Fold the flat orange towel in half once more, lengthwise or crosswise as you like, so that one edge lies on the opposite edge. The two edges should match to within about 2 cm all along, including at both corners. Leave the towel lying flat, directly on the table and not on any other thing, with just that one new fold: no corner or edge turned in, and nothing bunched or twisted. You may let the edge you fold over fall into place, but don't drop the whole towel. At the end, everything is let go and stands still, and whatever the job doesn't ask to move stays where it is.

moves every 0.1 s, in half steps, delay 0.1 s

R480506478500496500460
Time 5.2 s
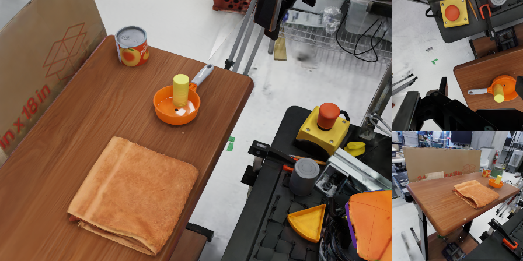C553 R532627394502599511432509428089e609520307

R458514458501494498460
R458514458501494498460
R448518449501494498462
R442522446501494498472
R437524439500494500482
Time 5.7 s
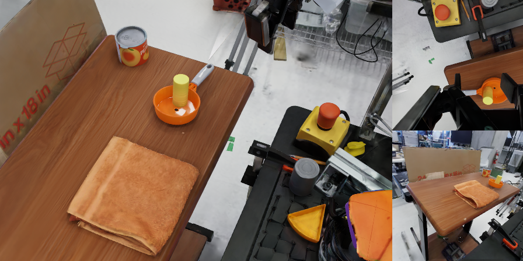C553 R525629386503599512436511424047e608519308

R450520452500496500491
R449522451500496500500
R445522449500494500500
R436526440500494500500
R449522451
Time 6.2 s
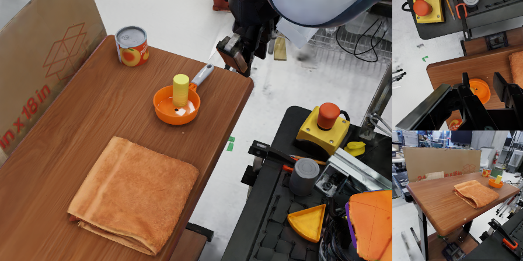C553 R515633376504599513440512421038e604519309

R447524450500496500500
R445524449498494499500
R435526442499492497500
R447520455
R441522454498496499500
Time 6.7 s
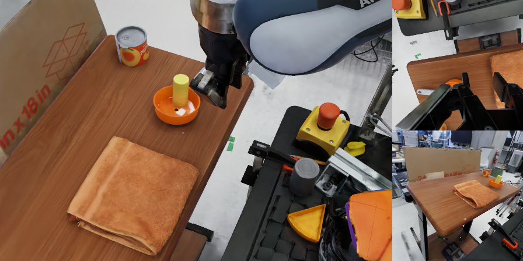C553 R506638365504599513445514417038e599518311

R436524454498496499500
R429528446498494499500
R441522457
R440528456499496497500
R436530454501496498500
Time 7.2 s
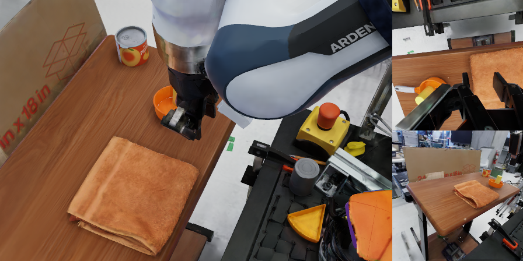C553 R497643356504599514450514415038e591518314

R430536448501494498500
R441528461501494498500
R440532463502494496500
R438536464502492496500
R432542456504492497500
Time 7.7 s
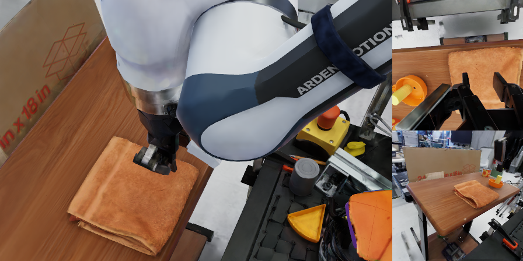C553 R488649347505599513454514412038e581519317

R443536466504494497500
R444542465504494497500
R441548465502492496500
R439552462502492496500
R445544467501494498500
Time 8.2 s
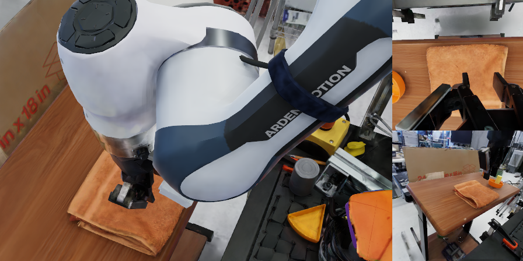C553 R480657338506599515459516410038e570521320

R450544474503496499500
R458540481503496499500
R463536485
R466532487503496499500
R470526489
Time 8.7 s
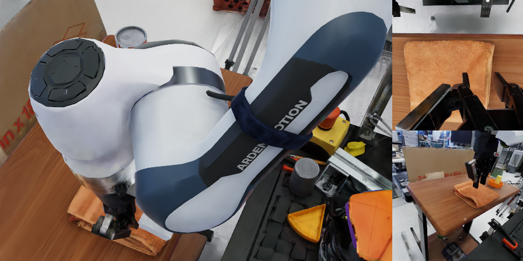C553 R475665333507599515462516409038e561525323

R472520493
R474516493
R476514494502498501500
R478514495
R478514495
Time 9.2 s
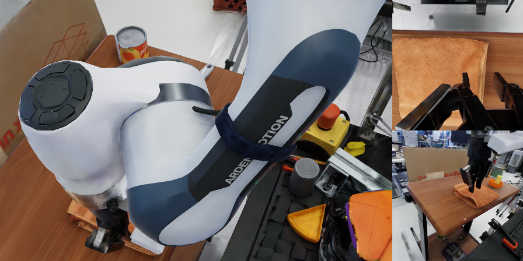C553 R472669331507599515464517408038e557527324

R480510499
R482506500
R485502503
R485500503
R487498504
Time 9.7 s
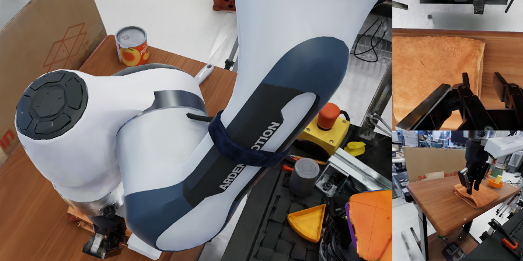C553 R471671330507599515464516408038e555528324

R487498504
R489498503
R495500502
hold
hold
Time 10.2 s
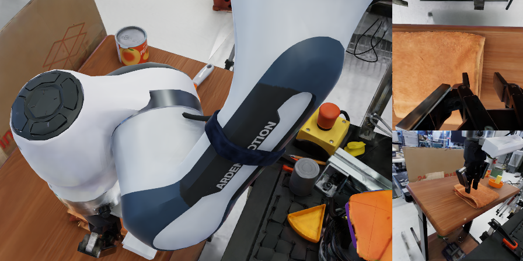C553 R470670331506599516464517408038e554528324

hold
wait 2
R494508499506500496500
R487516500512502495500
R483530503518504491500
R480542503522506489500
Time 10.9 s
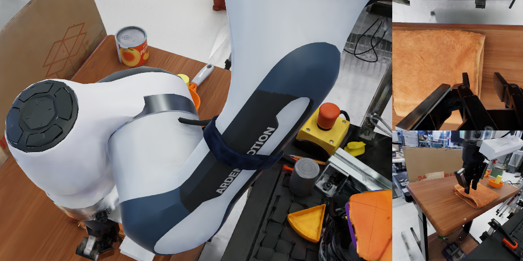C553 R469672331507598520464522409038e552530324

R484536505518504491500
R487538507516506490500
R492534512516506490500
R494530512516504490500
R495524509513504493500
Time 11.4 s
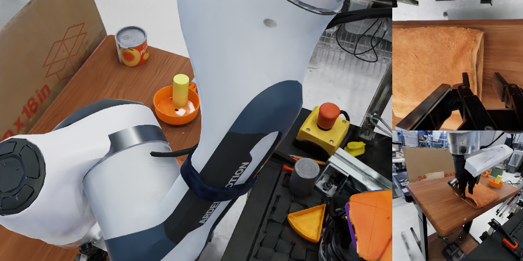C553 R467678331513594531463534413038e544535323

R498522508509502496500
R500518509506502496500
R502518510
R502512510
R503512508
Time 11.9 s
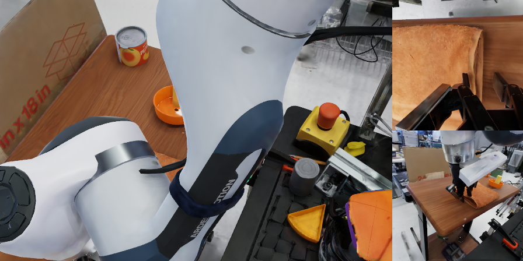C553 R466682332515593534462537415038e540537322

R503512508
R505510507501500498462
R505510507501500498462
R506510505499500497465
R506510501499500497475
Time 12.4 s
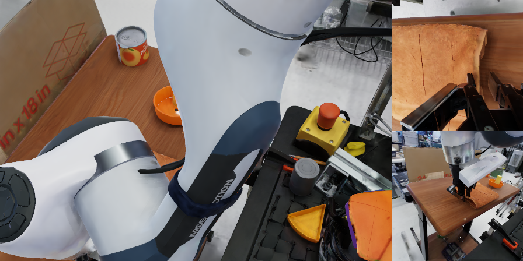C553 R466682333515593535462538416016e540538322

R505510498499500497484
R506512496499500497491
R506512496499500497491
R506512496499500497491
R506510496
R505510498
R505510498
R505510498
R505510498
R505510498
R505510498
R505510498
R505510498
R507510499
R505510498
R507510499
R504484497484502505491
R499458497469504511491
R502434501455504517491
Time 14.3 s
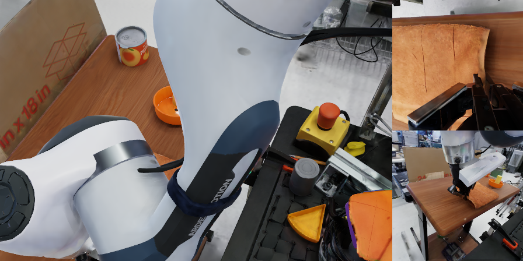C553 R465682332514594531460534415009e542537324

R511412510449502521491
R524398523450498524491
R534394531451496526491
R543404542454496528491
R549416550454496528491
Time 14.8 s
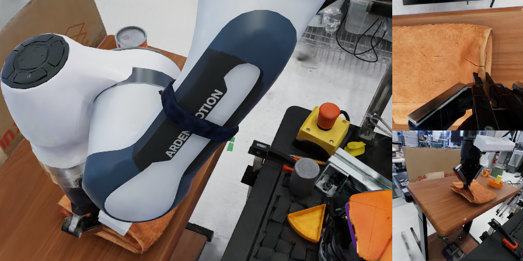C553 R464669336502600497456498410009e553530330

R554438561456498529491
R554454570459498528491
R554474575462498526491
R555488573464496522491
R549502566473496518491
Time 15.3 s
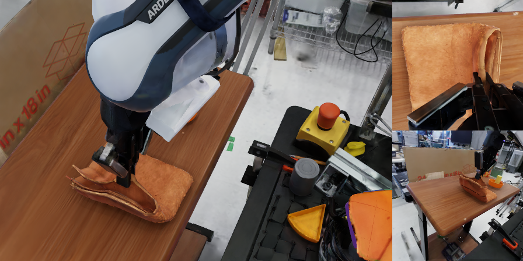C553 R472662349487594469458466416009e563526335

R542512562479498514491
R535522554488498510491
R529526549492498507491
R517516533495498506491
R512510533496498507491
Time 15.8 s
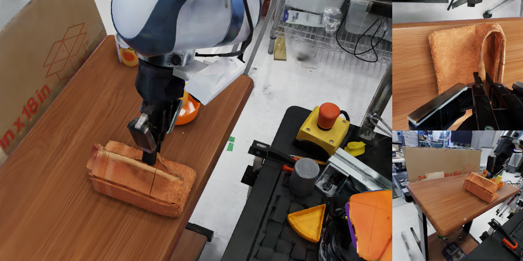C553 R479667359484591461460458418009e564527341

R508506533497500505491
R510504534
R509504531
R509504527
R509502527
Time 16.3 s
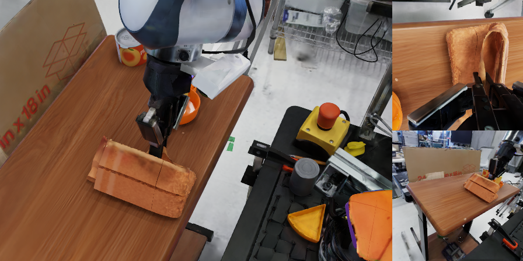C553 R481670364483590461460457419009e564529344

R510500525
R509500527
R509498527
R508496524
R508494520
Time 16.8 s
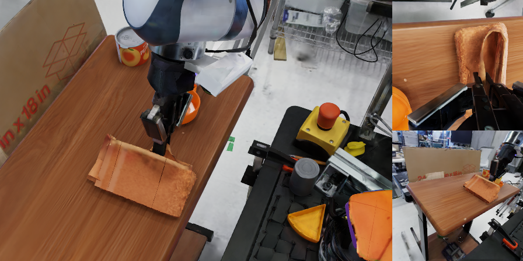C553 R482671366483590460460457419009e563530346

R505492516
R504492513
R505492512
R505492512
R505492512
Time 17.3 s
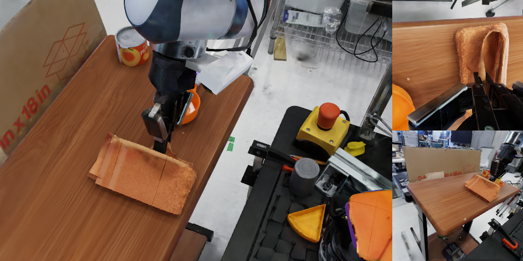C553 R482671368482590460461457419009e564530346

R504492506
R503494504
R501496498
R500496496
R500496496
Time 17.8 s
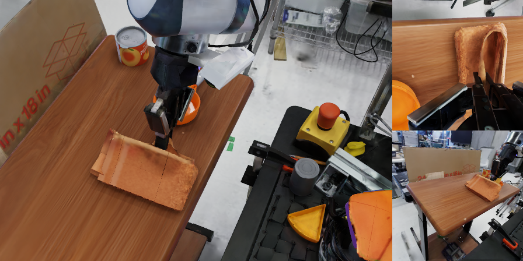C553 R482671369482590460461456419009e564530347

R500496496
R500496496
R499496497
R499496497
R501498498
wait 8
R504508505
R507514513
R508514515502500501519
R507514517502500501519
R505508521502498501539
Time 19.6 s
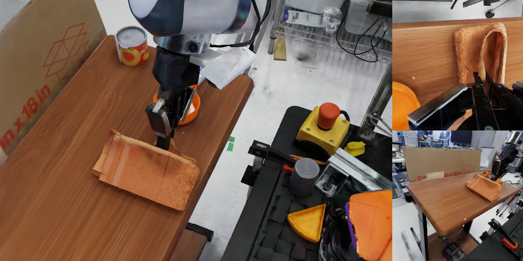C553 R483671369482590460461456419018e564530346

R504500522501498503529
R507476526511498497538
R508452529520498492529
R506422523532498485538
R505398512541500481529
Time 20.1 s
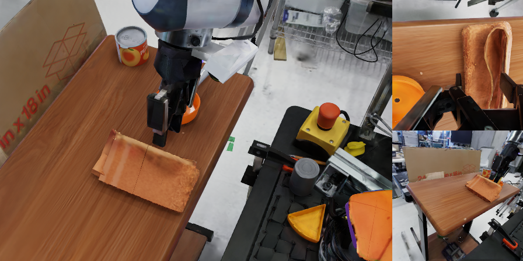C553 R484667373484593466461462416064e567527342

R504390493548500477524
R505388482550500476516
R509422487536502482507
R513458497522502489500
R515488510510502494500
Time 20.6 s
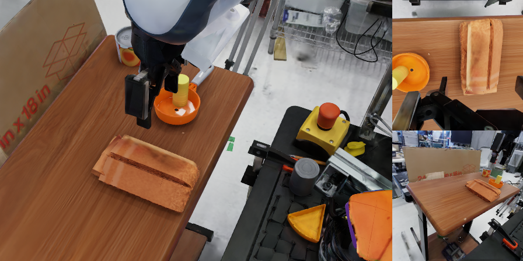C553 R482648369494599489459488410088e573521329

R513506518505502494500
R509510518505502496500
R505508516
R501508512
R496506507
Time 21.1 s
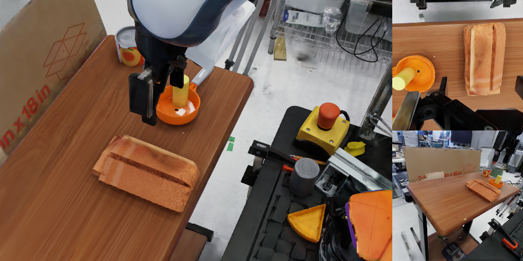C553 R484648371496600492458491410088e575521327

R495506504
R494504504
R494502504
R492500503
R492498503
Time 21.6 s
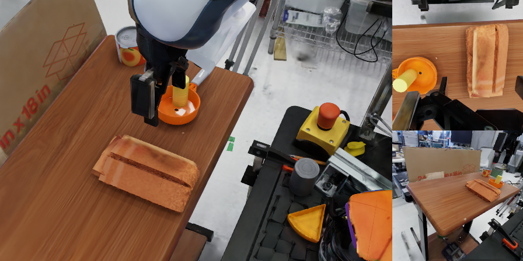C553 R485649371497600492458491410088e574521327

R492498503
R493498501
R496500500
hold
hold
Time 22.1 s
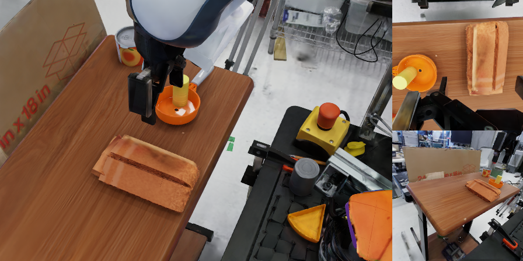C553 R484649371496600492458491410088e574521328

hold
hold
hold
hold
hold
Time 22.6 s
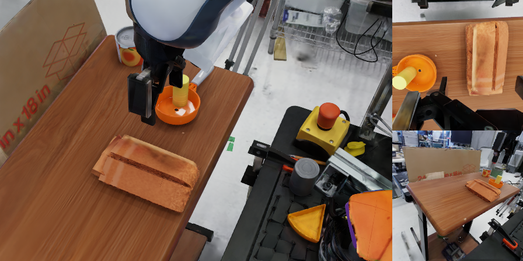C553 R484649371496600492458491410088e574521328

hold
hold
hold
hold
hold
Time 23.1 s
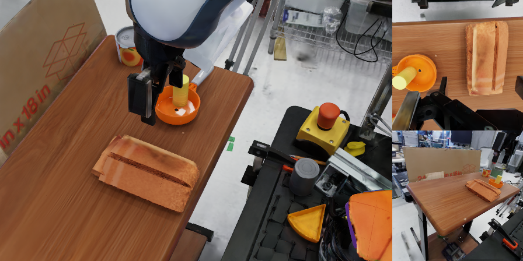C553 R484649371496600492458491410088e574521328

hold
hold
hold
hold
hold
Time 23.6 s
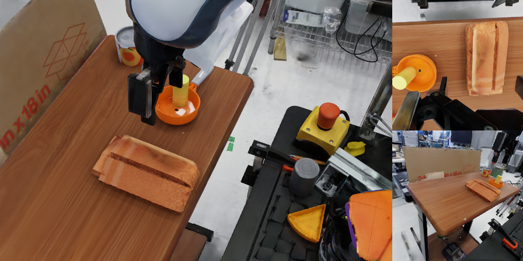C553 R484649371496600492458491410088e574521328

done
